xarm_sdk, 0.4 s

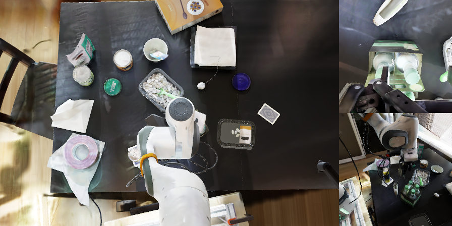R 439 -86 221, 2 0 -100, 94 34 2, 77. Camera 283 -24 1352, 18 -4 -98, -20 -98 0
arm.set_servo_cartesian([438.8, -85.5, 221.1, 178.9, 0.4, 110.1])
arm.set_gripper_position(742)

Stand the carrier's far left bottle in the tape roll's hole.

arm.set_servo_cartesian([447.6, -98.7, 203.5, 180.4, -0.4, 107.5])
arm.set_gripper_position(743)
